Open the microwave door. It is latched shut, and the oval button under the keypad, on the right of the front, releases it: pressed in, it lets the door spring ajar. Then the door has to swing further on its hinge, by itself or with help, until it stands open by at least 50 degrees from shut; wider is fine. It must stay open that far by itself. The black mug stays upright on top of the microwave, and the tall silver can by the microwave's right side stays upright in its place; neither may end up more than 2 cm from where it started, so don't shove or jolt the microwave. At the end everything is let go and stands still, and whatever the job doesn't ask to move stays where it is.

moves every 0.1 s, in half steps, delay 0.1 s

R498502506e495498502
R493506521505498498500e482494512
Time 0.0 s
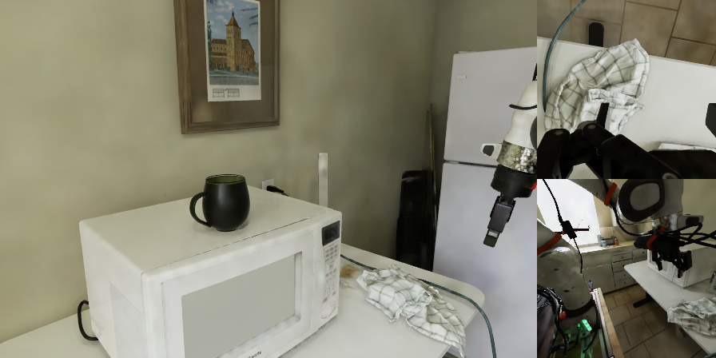C513 R624583444488598515440504420088e688478336

R484512543513496495500e462488528
R473520571521492491500e437480547
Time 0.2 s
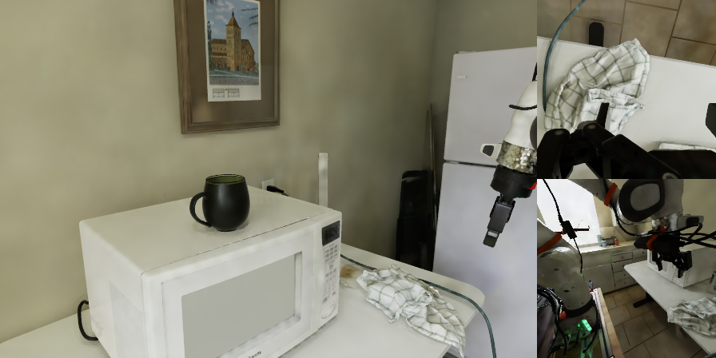C513 R624583445487598516440505420088e687478337

R459534593527488487500e410476571
R442548608532482485500e387478594
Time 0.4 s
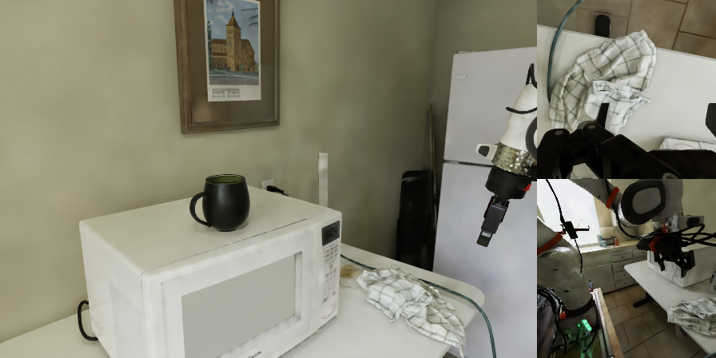C513 R621584448488597521441510419088e684477339

R421566617531478487500e373484618
R399584614530472491500e366496641
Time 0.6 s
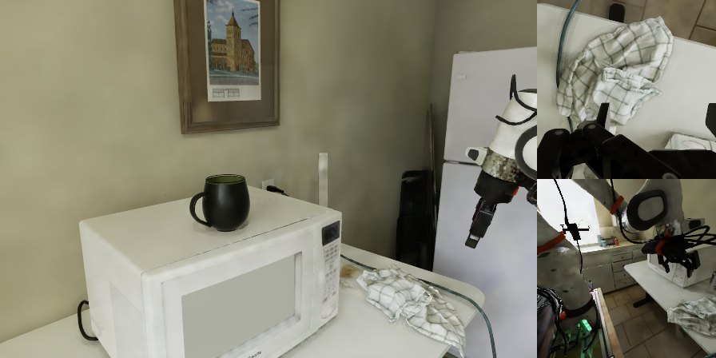C513 R617586455489595528445518418088e678475344

R378602601528468496500e365512658
R360616582524464506500e371530670
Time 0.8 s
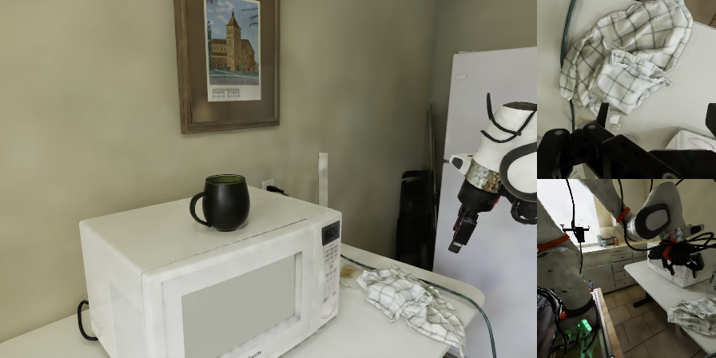C513 R610592461488593535452526416088e669475352

R345628559518462514500e382548674
R337630534512462522500e395566675
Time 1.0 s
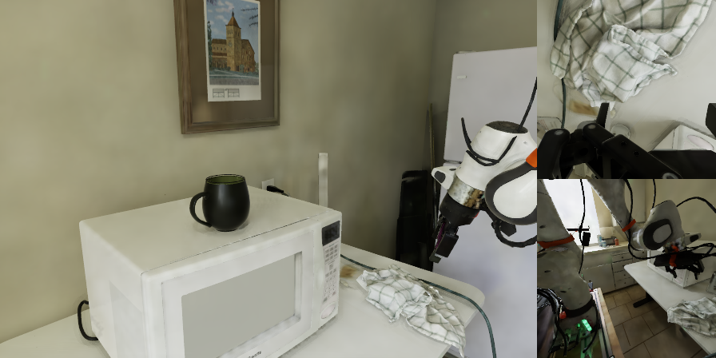C513 R600600466484590540460531414088e660476363

R335626512509464530500e412578669
R341614492504466536500e430588659
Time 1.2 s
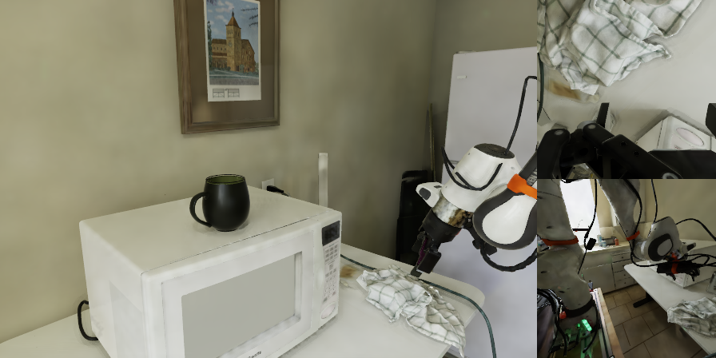C513 R589609466475588540467531411088e653480374

R352598480503472540500e446592646
R368576473498478542500e462592627
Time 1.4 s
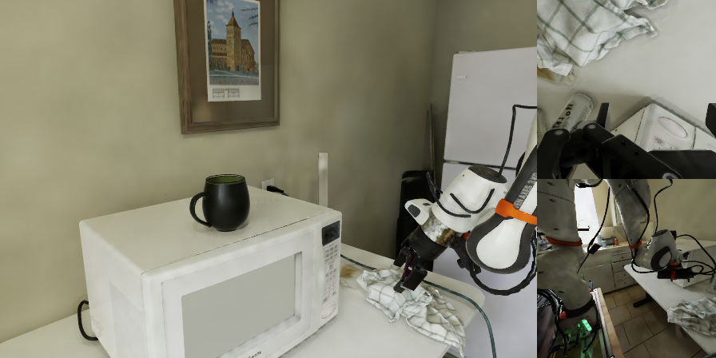C513 R577618464464585538472530409088e647485385

R389554476498482540500e475584607
R413534481499486534500e484570584
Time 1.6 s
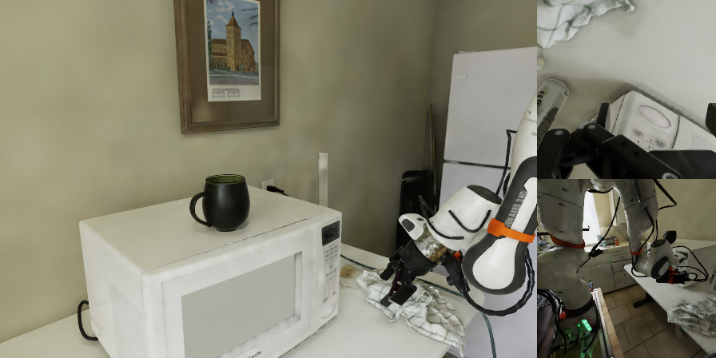C513 R568624460454581535475526407088e644491393

R438518492498492525500e493552560
R460506503499496517500e498532536
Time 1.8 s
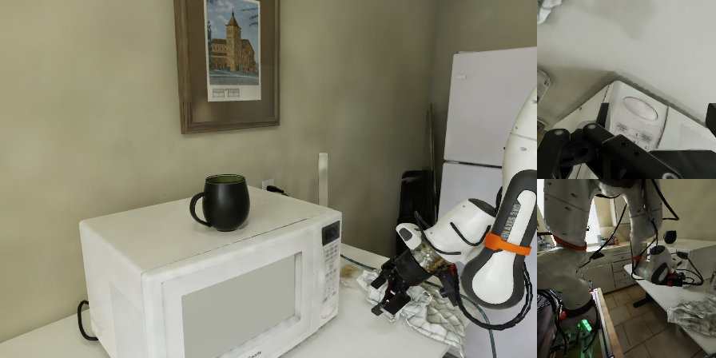C513 R563627458446578533476523406088e643496399

R475496509500498511500
R483490510501500507500
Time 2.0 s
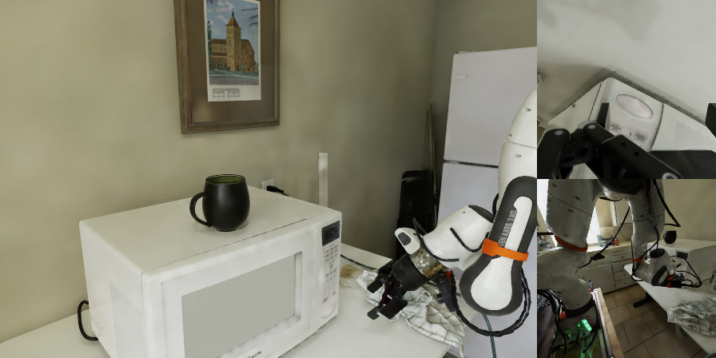C513 R561629457444576532477522405088e642498401

R485488509501500507500
R486488507501500507500
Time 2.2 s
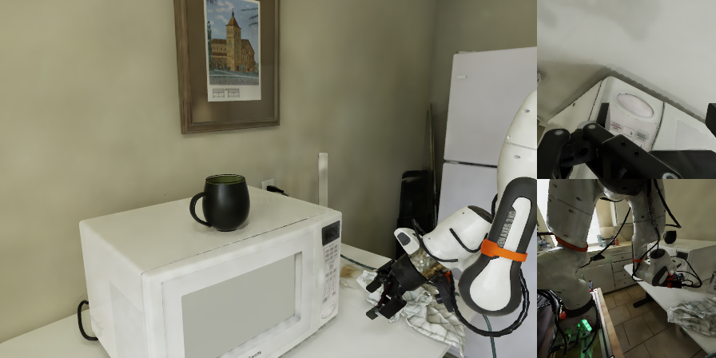C513 R560629457443576532477522405088e642499402

R489490506
R491494505
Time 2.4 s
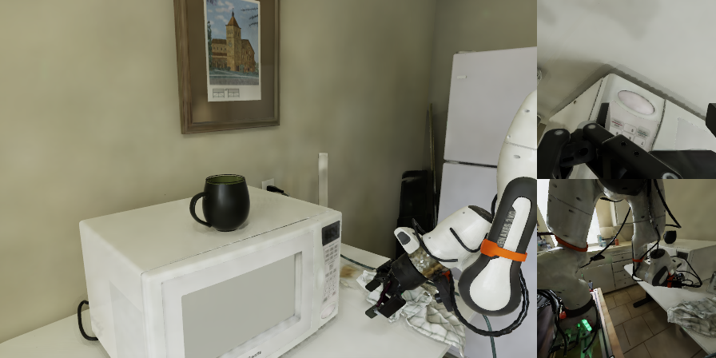C513 R560628458443575532476522405088e642499402

R494498504
R497500503
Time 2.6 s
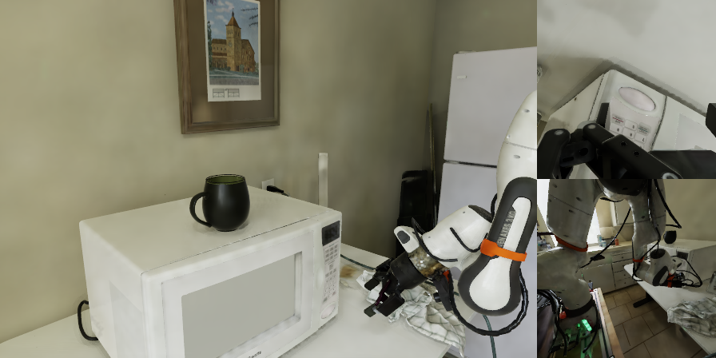C513 R559627458442575532476522405088e642499402

hold
hold
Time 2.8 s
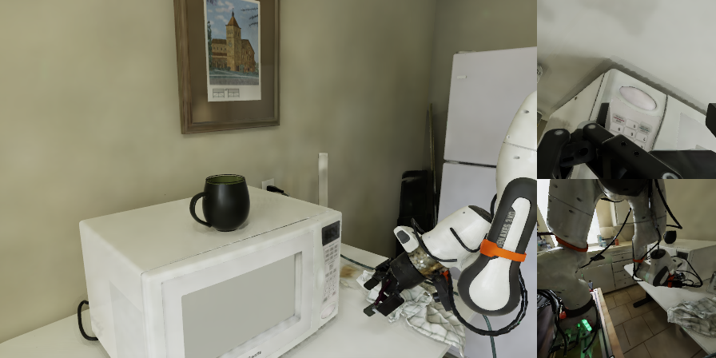C513 R559627458441574532476522405088e642499403

hold
hold
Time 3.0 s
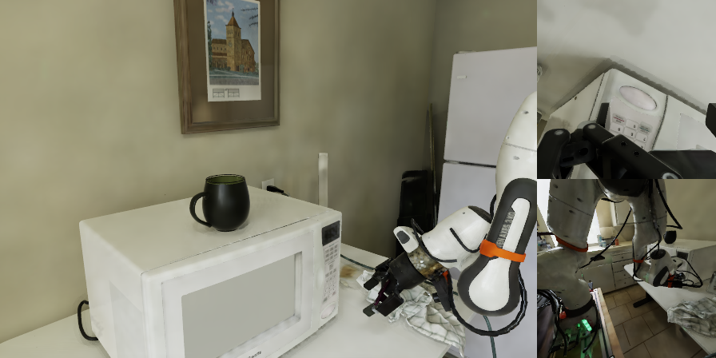C513 R559627458441574532476522405088e642500403

hold
R486526503501500498460
R472552506501500498460
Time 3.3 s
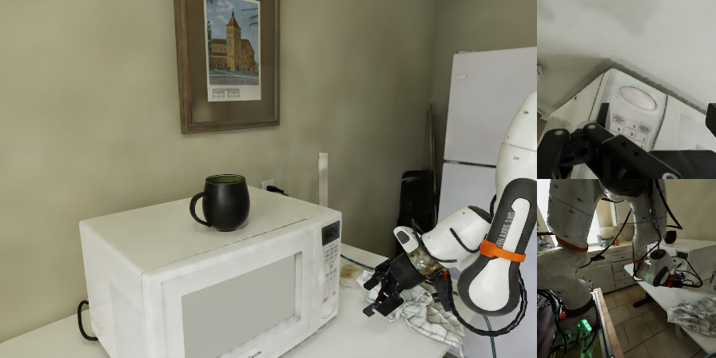C513 R559628458441574532476522405087e642500403

R468556504501500498460
R460562512501500498460
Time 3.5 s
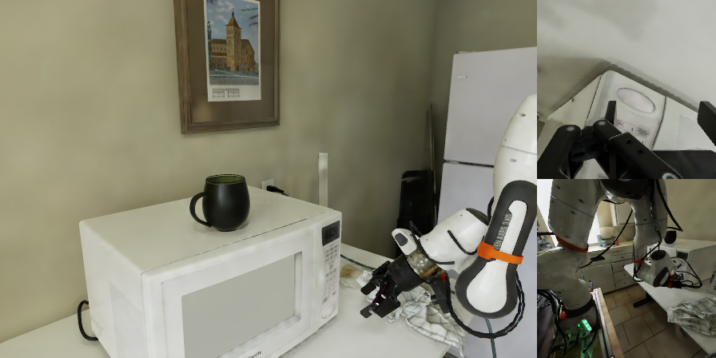C513 R557630458441574531476521405072e641502404

R457560521503500497460
R456552534505500498460
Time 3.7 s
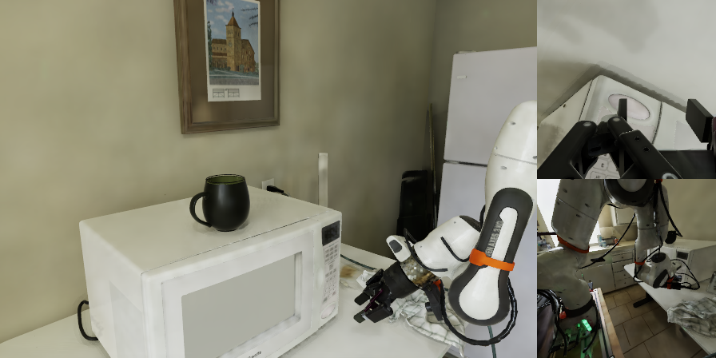C513 R554634457441575530476519405054e639505406

R453542541506500496460
R467530534506500496460
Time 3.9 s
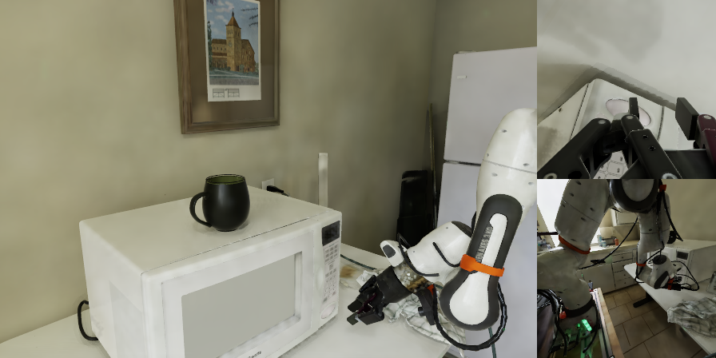C513 R550637459440574530476519405036e636509408

R472524536507500494469
R477520534505500493478
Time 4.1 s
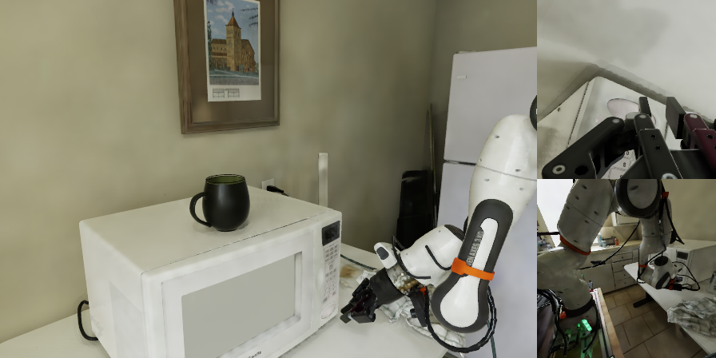C513 R547639461439573531475519405018e635512410

R480518533505500493487
R485514526503500493500
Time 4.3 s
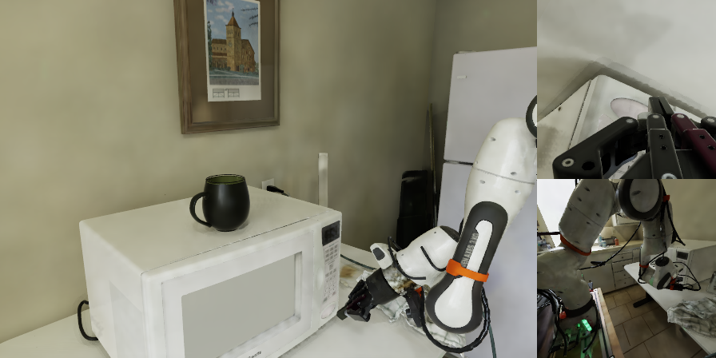C513 R545639463439573531475520405003e634513410

R486514522503500493500
R486514518501500492500
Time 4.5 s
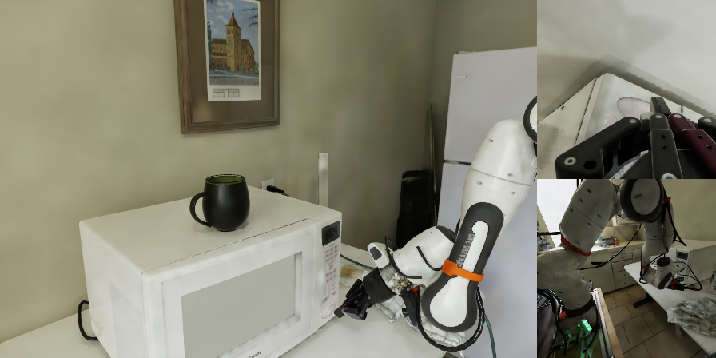C513 R544640465439573532475520405000e634514411

R484512517501500492500
R484512517501500492500
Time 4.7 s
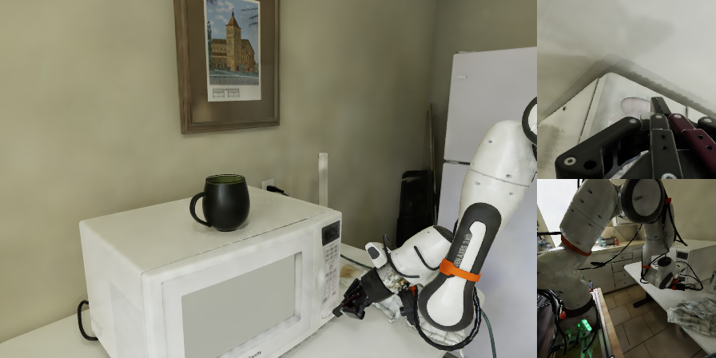C513 R543640466439573532475520405000e633515411

R484510517501500492500
R486510514500500494500
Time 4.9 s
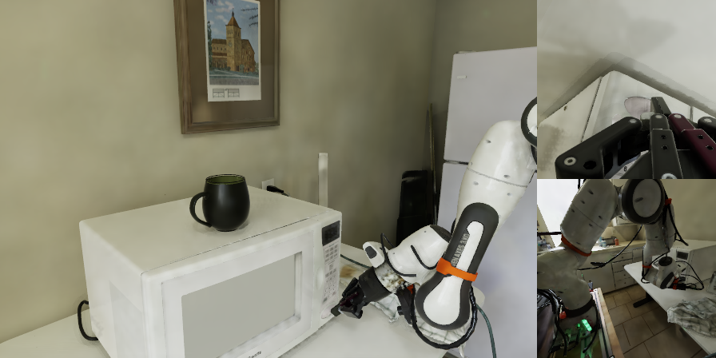C513 R542640467440573532475521405000e633515411

R489510511500500494500e495506502
R490510509
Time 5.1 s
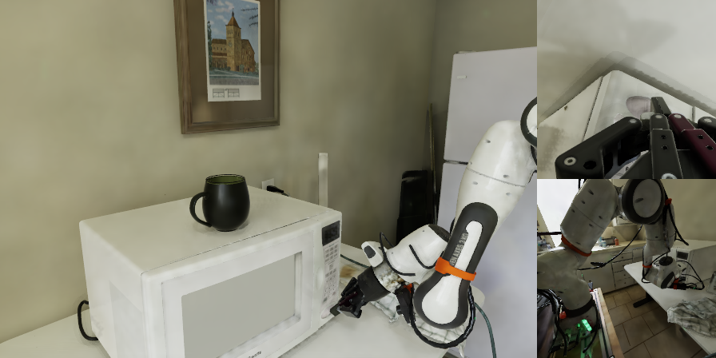C513 R542640468440573532475521405000e633516411

R490510509
R491510507
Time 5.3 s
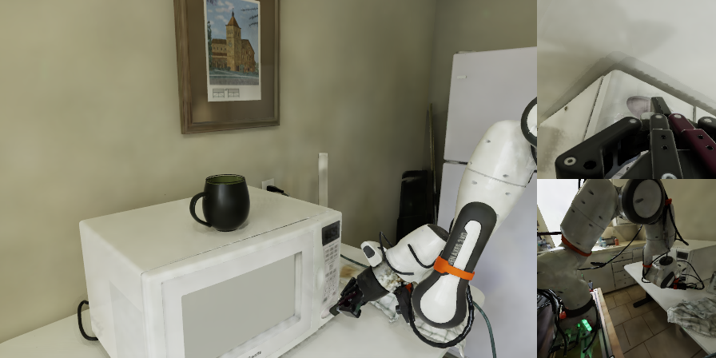C513 R542640468440573532475521405000e633516411

R492510508
R492506508
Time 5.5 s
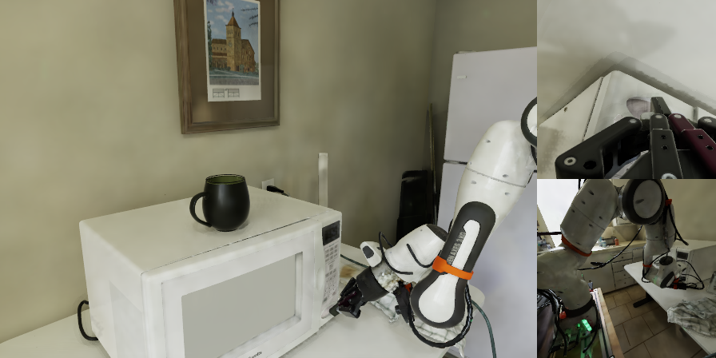C513 R542641468441574532475521405000e633516412

R495504507
R496500505
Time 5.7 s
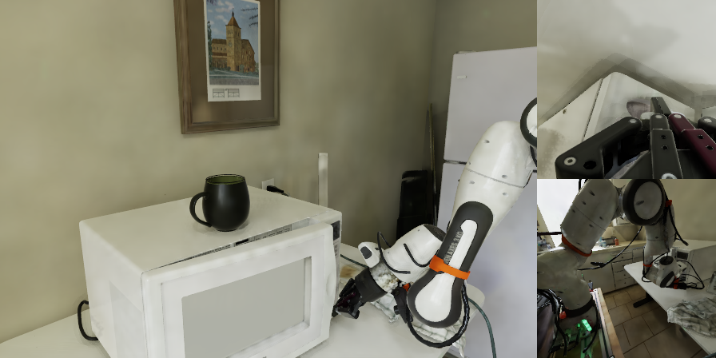C513 R541641468441575532476521405000e633516412

hold
hold
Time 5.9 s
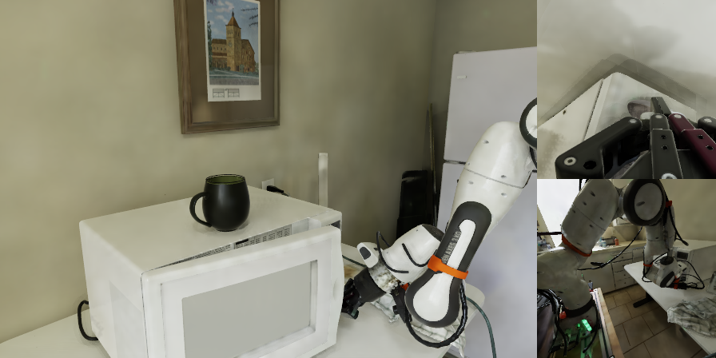C513 R541642469442575532476521405000e633516412

hold
hold
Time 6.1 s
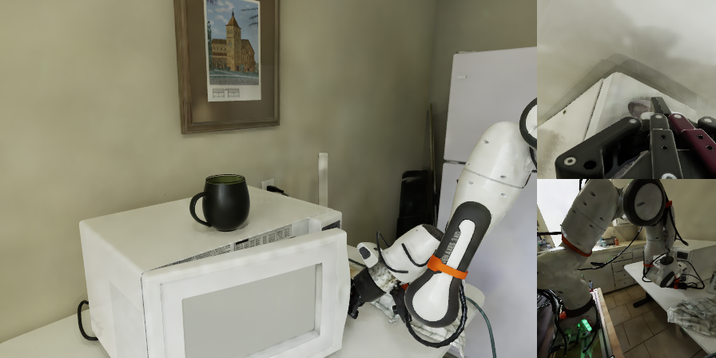C513 R541642469442575532476521405000e633517412

hold
hold
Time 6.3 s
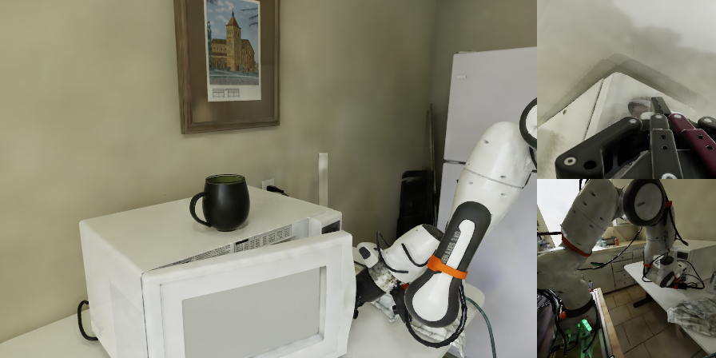C513 R541642469442575532476521405000e632517412

hold
hold
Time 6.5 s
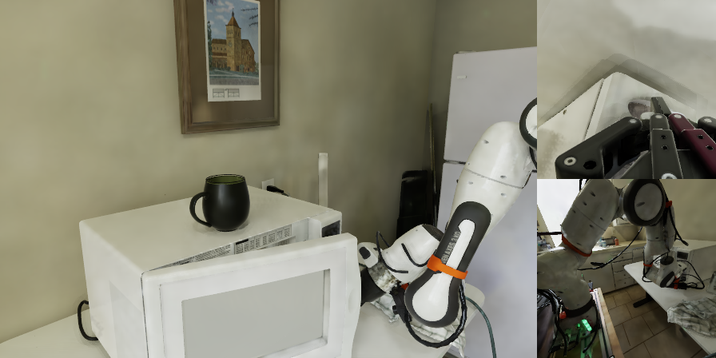C513 R541642469442575532476521405000e632517412

hold
R522494483
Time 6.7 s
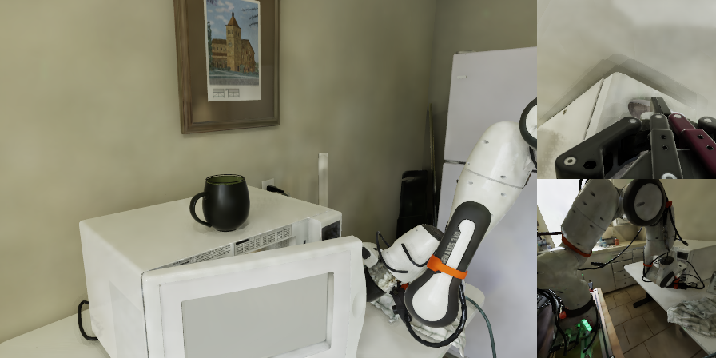C513 R541642469442575532476521405000e632517412

R542492466
R567482454502500501540
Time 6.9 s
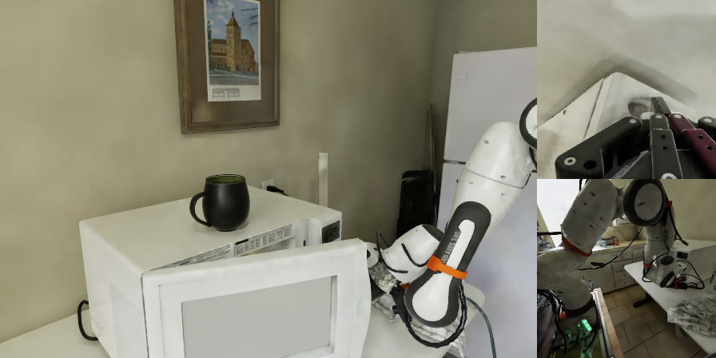C513 R541642469442575532476521405000e633516412

R590472444500500500540
R604462443501500498540
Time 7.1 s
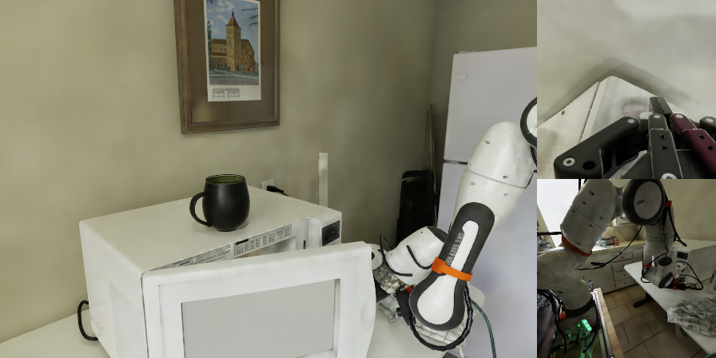C513 R543642466441574532475522405007e633515411

R624440437499500497540
R639422426499498497540
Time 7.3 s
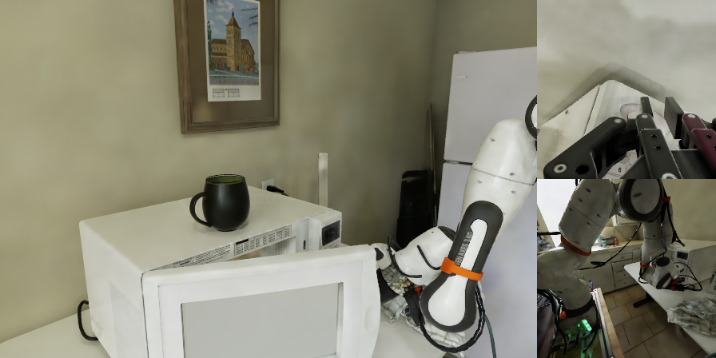C513 R548639465441573533475522406025e635512410

R615436433497498497540
R608424428497498497540
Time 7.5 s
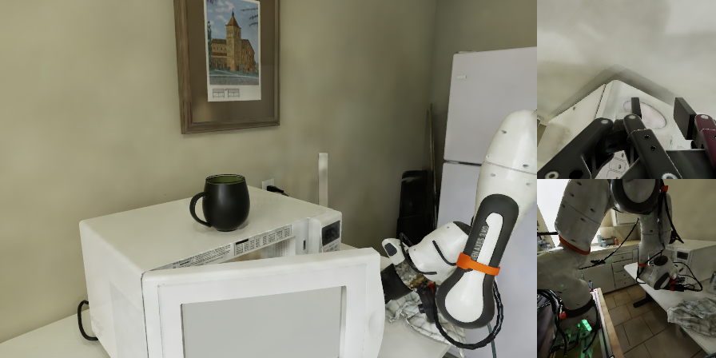C513 R555635463441573534475524406042e639507408

R597414423494500498540
R573430429494500500534
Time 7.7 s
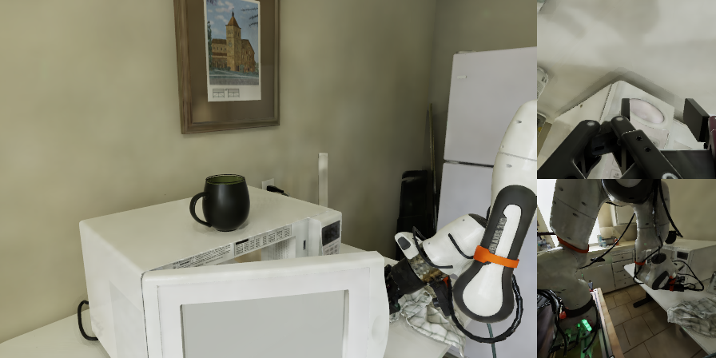C513 R561630461441573534476525406059e643502405

R558454439494500500526e551442454
R543478449492500499517e538464470
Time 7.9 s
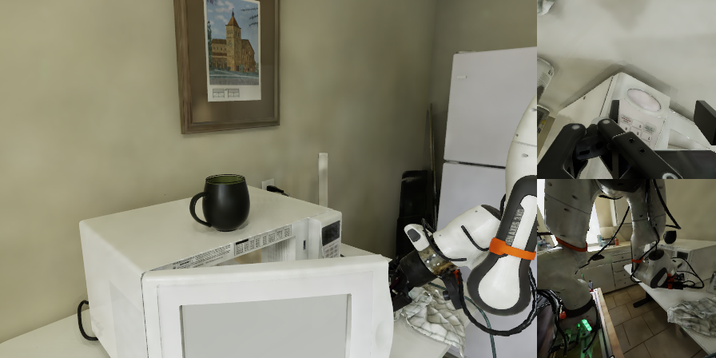C513 R565625459441573535476525406076e646497402

R532496455492500499509
R527504461493498497500
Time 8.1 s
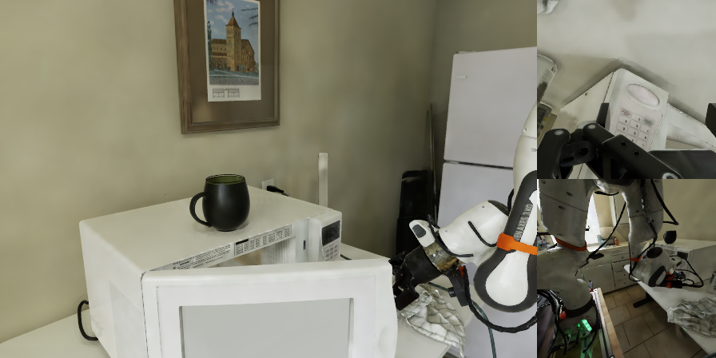C513 R566622457441573535475525406088e648495400

R523504464493498497500
R521502470494500498500
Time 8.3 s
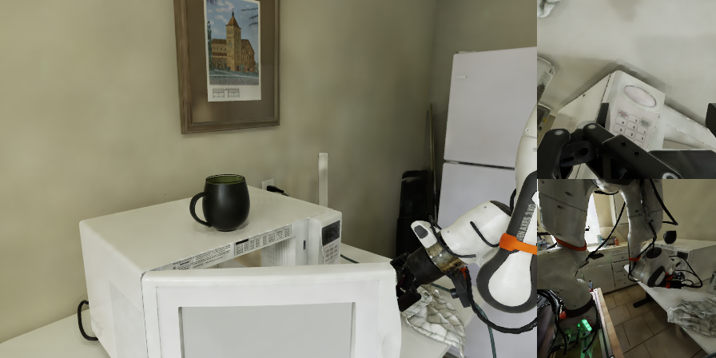C513 R567623456441573534476524406088e649495400

R517498481
R509496489
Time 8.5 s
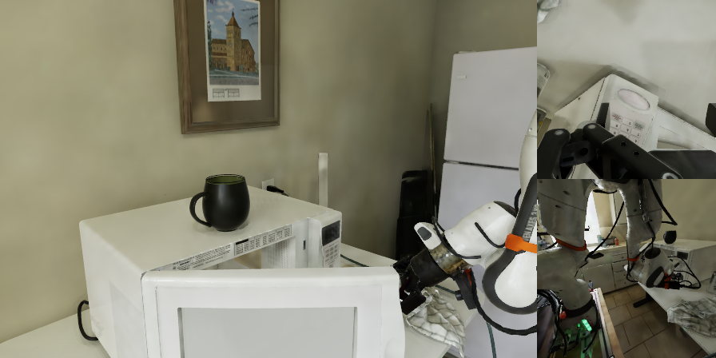C513 R569623453441574533476523406088e649494399

R502496496
hold
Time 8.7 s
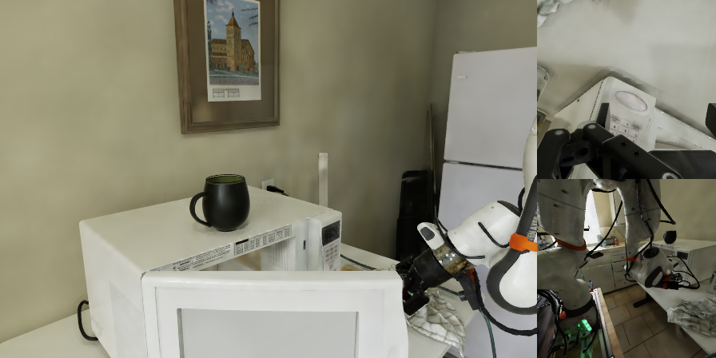C513 R570623452442574532476522406088e650493398

R497500503
R497502503
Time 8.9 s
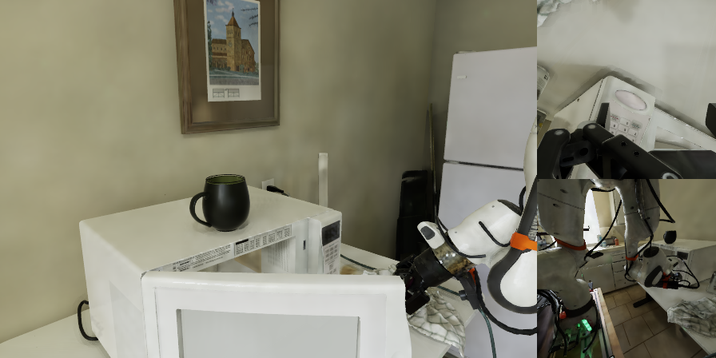C513 R570623452442575532476522406088e650493398

R497502503
R497502503
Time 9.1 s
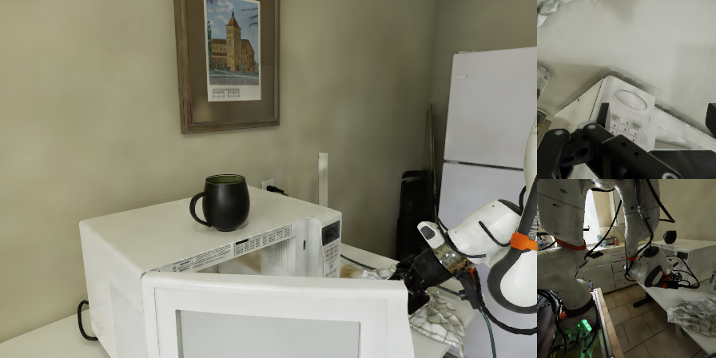C513 R570623452442575533476522406088e650493398

R497502503
R497502503
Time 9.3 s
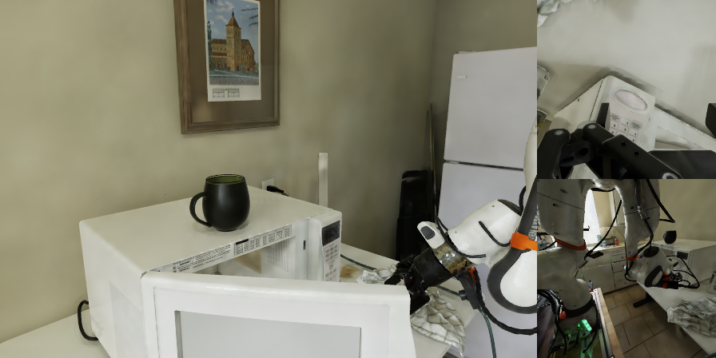C513 R570623452442575533476522406088e650493398

R497502503
R497502503
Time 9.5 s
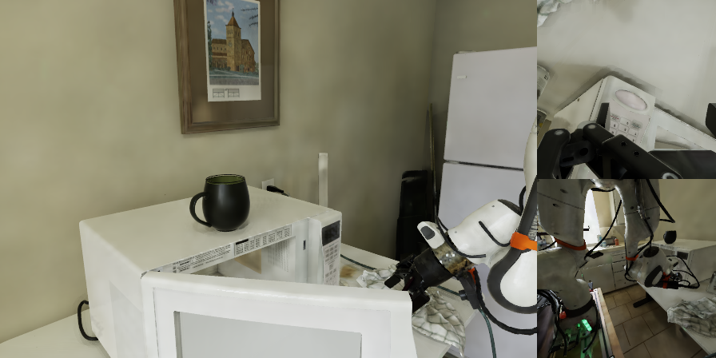C513 R570623452442575533476522406088e650493398

R497502503
R497502503
